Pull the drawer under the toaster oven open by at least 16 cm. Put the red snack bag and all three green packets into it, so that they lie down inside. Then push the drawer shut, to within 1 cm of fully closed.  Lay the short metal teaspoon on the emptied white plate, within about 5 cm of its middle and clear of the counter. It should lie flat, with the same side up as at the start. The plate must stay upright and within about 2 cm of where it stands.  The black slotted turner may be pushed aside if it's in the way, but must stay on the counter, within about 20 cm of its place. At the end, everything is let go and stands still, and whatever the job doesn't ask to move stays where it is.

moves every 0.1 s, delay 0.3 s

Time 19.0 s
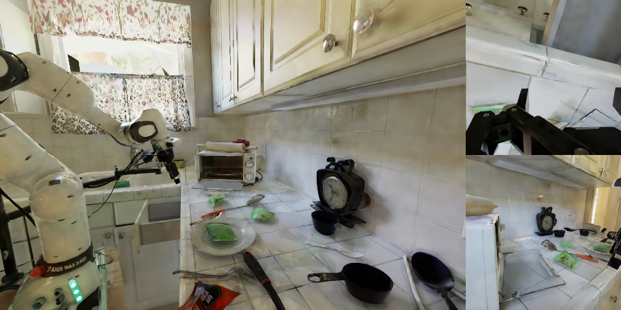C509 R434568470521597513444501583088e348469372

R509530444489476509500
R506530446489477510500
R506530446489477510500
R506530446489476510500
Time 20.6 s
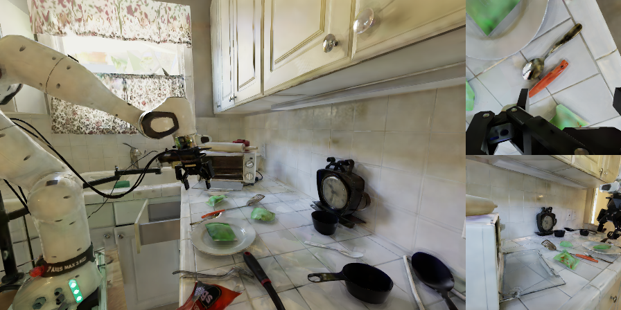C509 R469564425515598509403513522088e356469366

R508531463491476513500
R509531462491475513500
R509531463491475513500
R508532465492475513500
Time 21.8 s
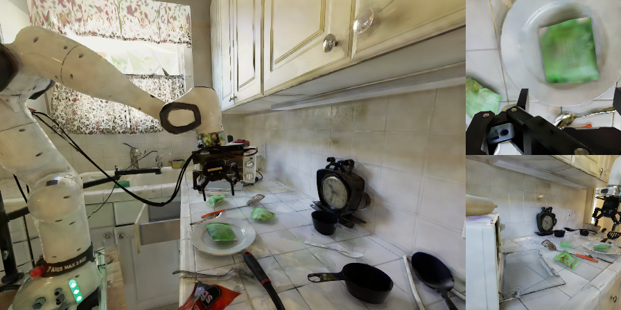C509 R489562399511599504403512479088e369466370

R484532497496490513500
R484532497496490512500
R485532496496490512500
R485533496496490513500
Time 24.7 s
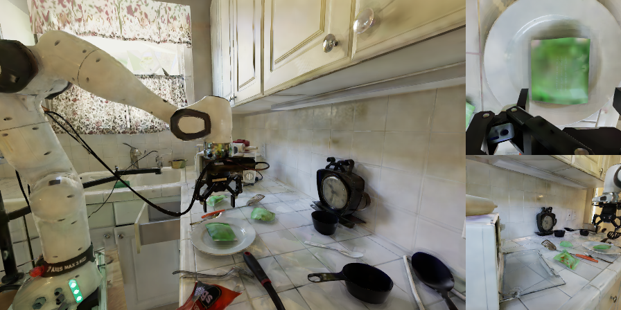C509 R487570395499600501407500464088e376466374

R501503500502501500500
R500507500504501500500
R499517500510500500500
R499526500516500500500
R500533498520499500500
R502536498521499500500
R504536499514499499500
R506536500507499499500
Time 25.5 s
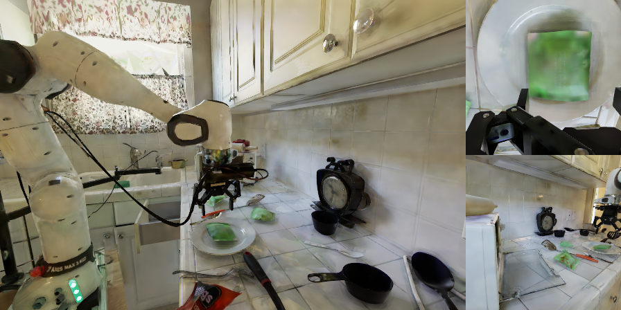C509 R485576396498598518406504465088e377466373

R507527501
R508524502
R509522500
R508517498
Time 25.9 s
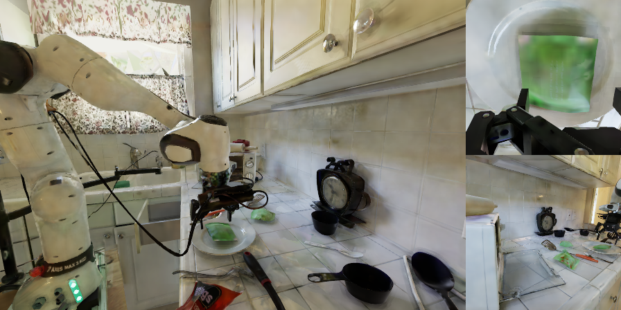C509 R484584396497596528406507466088e380466374

R510514497498499501500
R512510498497498503500
R515508499496498505500
R517507499495497506500
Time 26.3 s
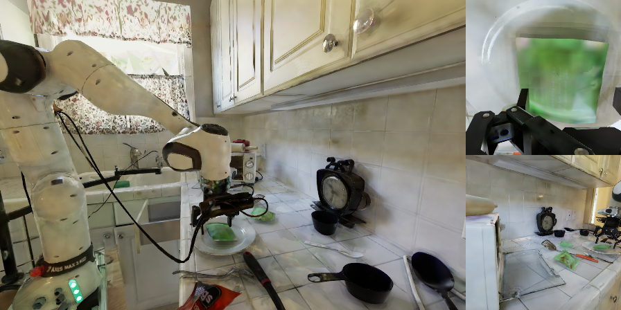C509 R484588397496596528406507465088e384466377

R516505498496498505500
R515507497495497507500
R513508496494496509500
R512508496495497508500
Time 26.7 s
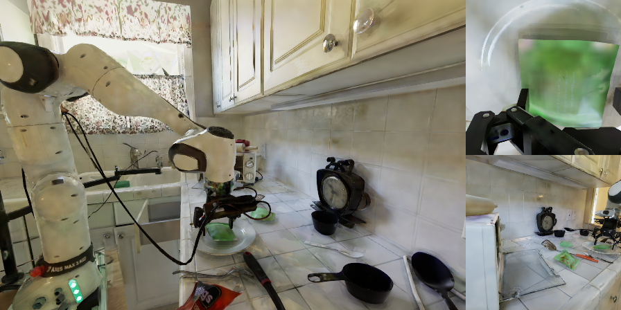C509 R486590398492596526407502464088e389467382

R513509496495497507500
R512511496495497506500
R510509496496497505500
R509506496497498503500
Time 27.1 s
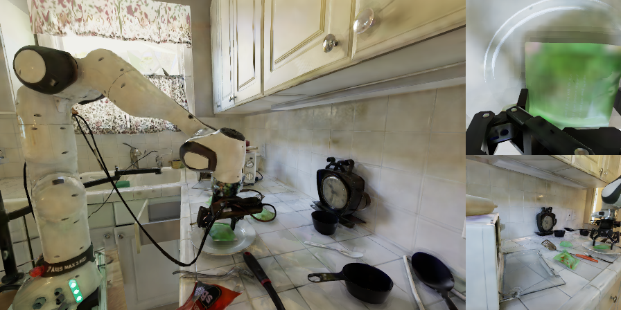C509 R487591398484596523408494462088e394468387

R509504497497498502500
R507503497
R507503497
R506503497
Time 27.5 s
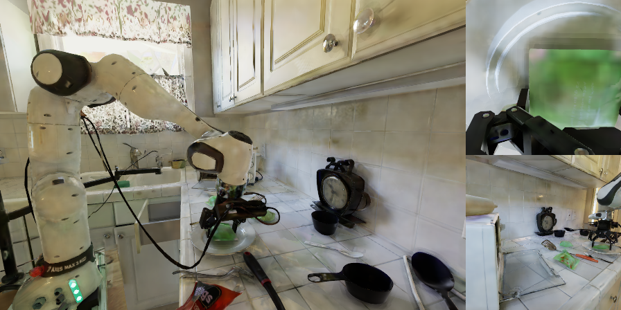C509 R488593398481596522408491461088e397469390

R506503497
R505504497
R503504498
R501504498
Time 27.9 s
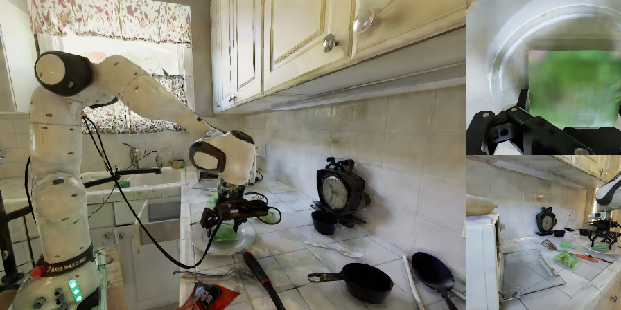C509 R489592398481596520409490460088e398469391

R499504498
R498504498
R498504498
R498504498500501500482
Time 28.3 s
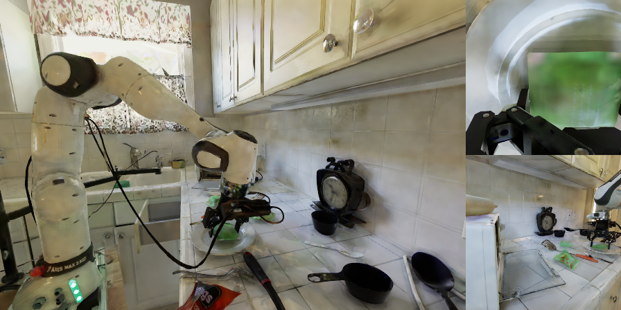C509 R490592398480596520409490460088e399470392

R498504498500501500482
R497504498500501500485
R496505498499500500489
R496505498499500500489
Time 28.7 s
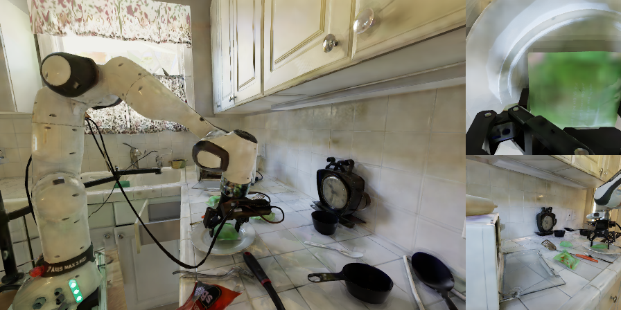C509 R490592398481596520409490460082e399470393

R496505498499500500489
R496505498
R496505498
R496505498
R496505498
R496505498
R496505498
R496505498
R496505498
R496505498
R496505498
R496505498
R496505498
R496499498499502500490
R495492498498504500490
R489473501496511500490
R483454505494516500490
R472442519493521499490
R462435534494524498490
R457448543496523496490
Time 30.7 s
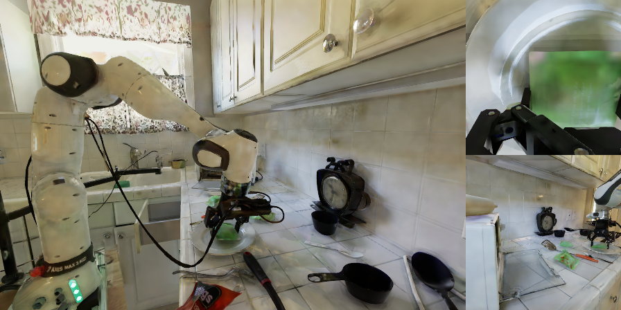C509 R490590398481597517407487467082e396469390

R455462546497521496490
R457476544497519496490
R467484531497514496490
R472488530496514495490
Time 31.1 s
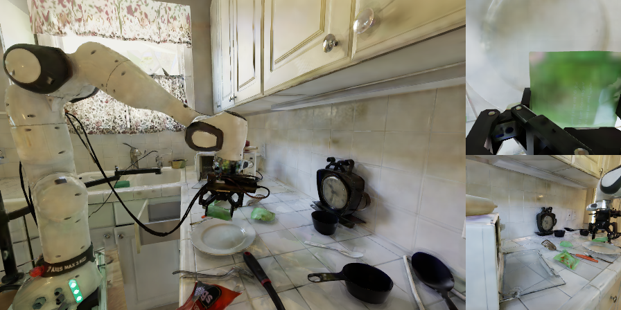C509 R481576410483598514402484491082e385466381

R475489531496514494490
R474489536495516494490
R478489529496513494490
R477488530496513493490
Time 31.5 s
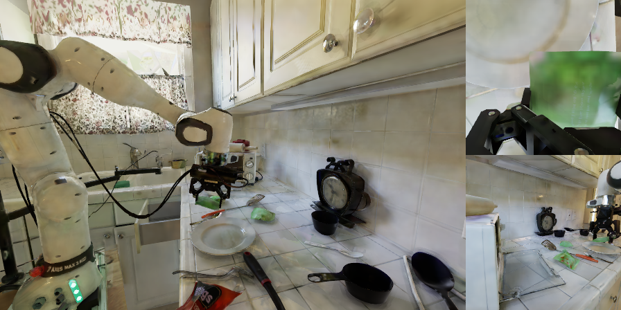C509 R473575421484598512402483505082e379466377

R477488531495514493490
R475488535495515493490
R479488529496513493490
R478488529496513493490
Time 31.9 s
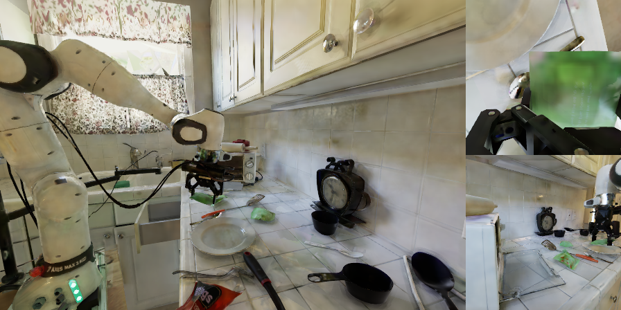C509 R467575432485598509403483518082e377465377

R477488529495515493490
R475488533495517493490
R479488527496514493490
R478489527496514493490
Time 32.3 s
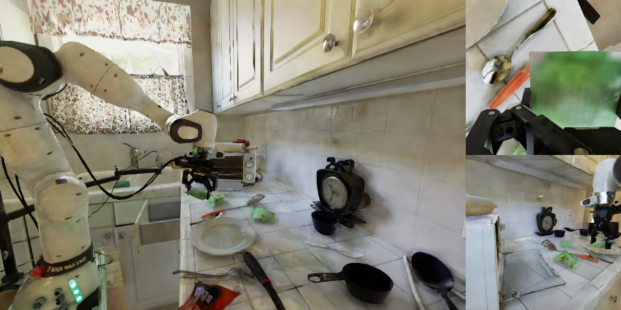C509 R461575441486599506406484529082e375465378

R478490527495516493490
R475490531495518493490
R481491524496514493490
R480492525497514493490
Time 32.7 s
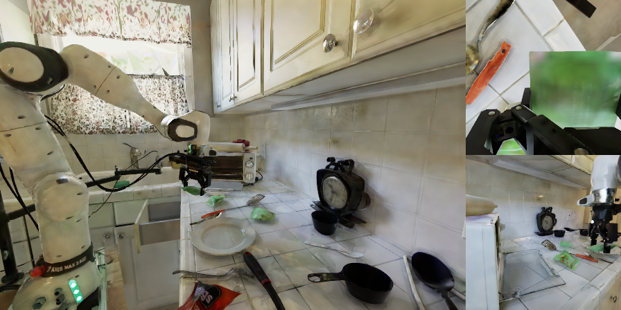C509 R453575452487599502411488544082e374465380

R479494526497516493490
R475495531497518493490
R481495524498514493490
R479496526500515493490
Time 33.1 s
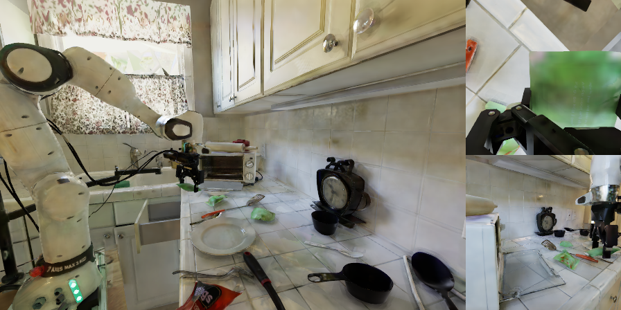C509 R446574461489599499418491556082e373465382

R478496527501517493490
R473497531502520492490
R467498533502521492490
R464500532502522492490
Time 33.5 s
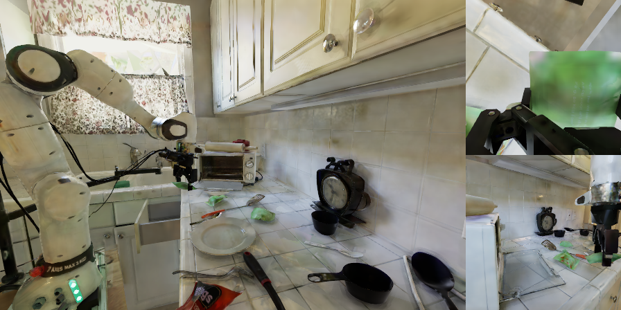C509 R439575469491600498426495567082e372465384

R467499528503521493490
R467502526503523493490
R467503526503524492490
R473503521503521493490
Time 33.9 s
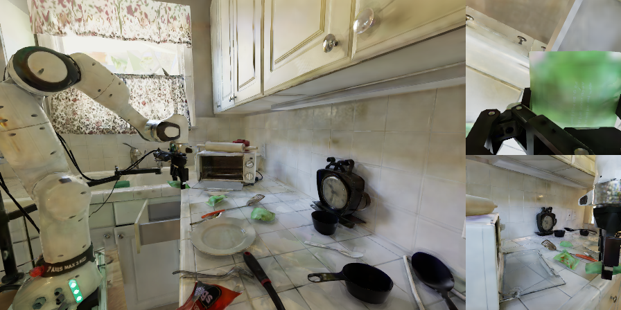C509 R428577479495600498440498580082e371465386

R472507522503522492490
R473510522503525492490
R481507516503520493490
R483513517505515491490
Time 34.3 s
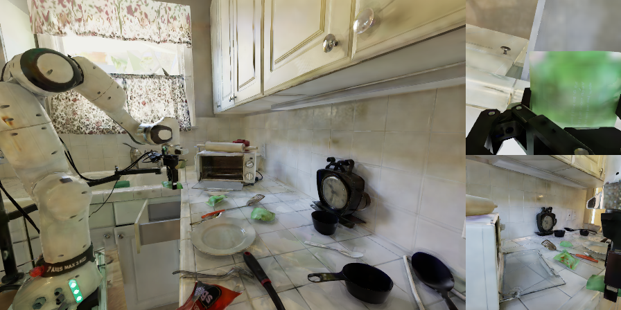C509 R418581486498600499457500590082e370465389

R486519517508511489490
R486523518509510487490
R489530516510507486490
R493534514512505485490
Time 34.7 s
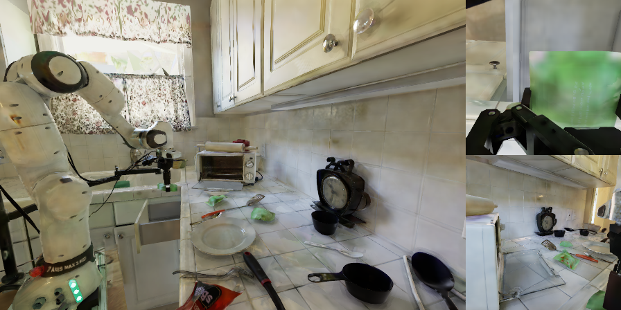C509 R412587492502600503471498596082e371465393

R497537513513503485490
R500537510512502486490
R500536510512502488490
R501531511512502490490
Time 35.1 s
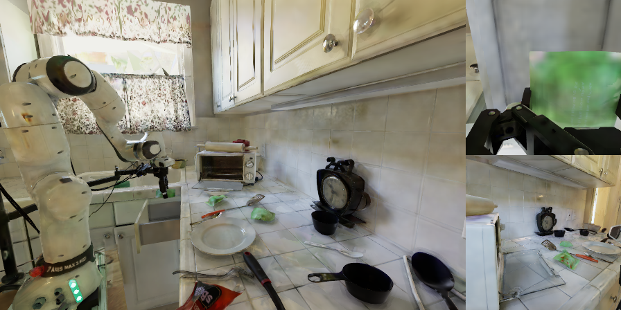C509 R409598497513599510475493597082e373466398

R500527512512501492490
R502526514511501494490
R505525518510501495490
R512527521508501497490
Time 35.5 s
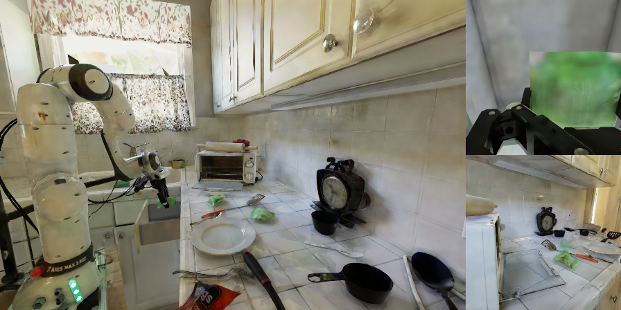C509 R410611498525595518475488596082e382469408

R516529524507500499490
R519529524505499500490
R519526523504499500490
R514519521504499500490
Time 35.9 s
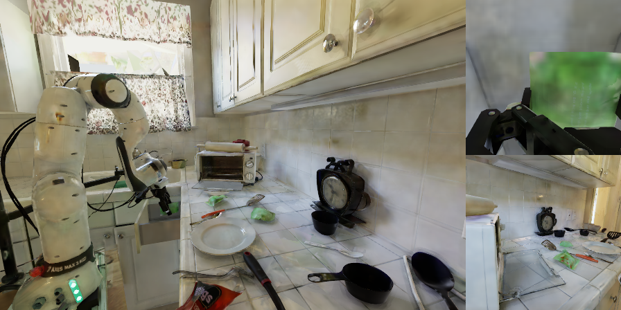C509 R414620500529593522476485596082e391473416

R509514520504498500490
R505509518504498499490
R502504516504498499490
R499501514504498499490
